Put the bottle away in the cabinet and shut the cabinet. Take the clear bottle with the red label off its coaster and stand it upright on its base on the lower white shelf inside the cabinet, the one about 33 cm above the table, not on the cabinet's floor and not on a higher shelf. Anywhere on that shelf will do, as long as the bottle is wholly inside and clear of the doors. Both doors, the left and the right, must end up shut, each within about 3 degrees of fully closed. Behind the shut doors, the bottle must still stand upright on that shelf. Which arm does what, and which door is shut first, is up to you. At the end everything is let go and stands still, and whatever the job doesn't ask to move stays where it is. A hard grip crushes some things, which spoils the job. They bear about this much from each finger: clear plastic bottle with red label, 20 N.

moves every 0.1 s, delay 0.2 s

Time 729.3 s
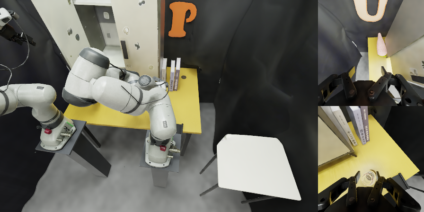C554 R501729435527588538582500443058e432598349 L299634464509588546599498485088e331578319

R502510502
R501507502
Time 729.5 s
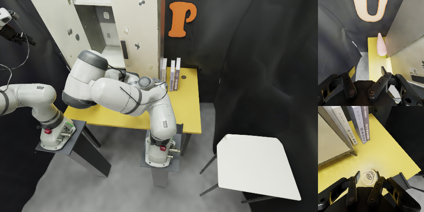C554 R501733434527588538582500443058e431601349 L299634464509588546599498485088e331578319

R500506501
R500508500
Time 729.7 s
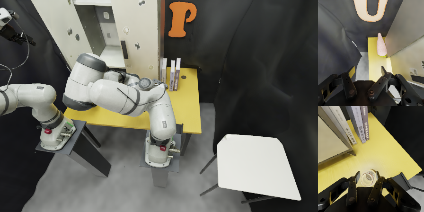C554 R501734435527588538581500442058e429603350 L299634464509588546599498485088e331578319

R501508501
R500508501
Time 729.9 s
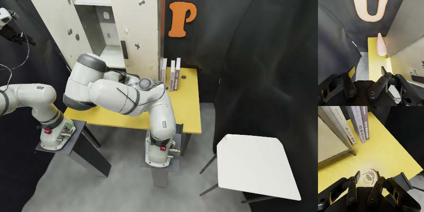C554 R501736435527588538581500442058e429605350 L299634464509588546599498485088e331578319

R501508501
R501506500
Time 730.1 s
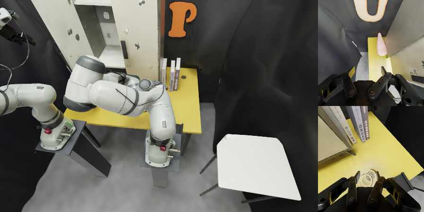C554 R501737435527588538581500442058e428607350 L299634464509588546599498485088e331578319

R499505499
R498504499
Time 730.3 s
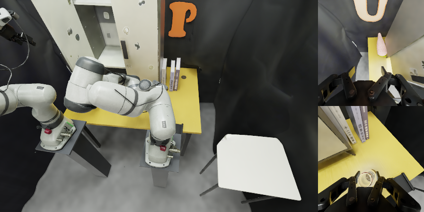C554 R501737435528588539581500442058e427608350 L299634464509588546599498485088e331578319

R498504499
R498504499
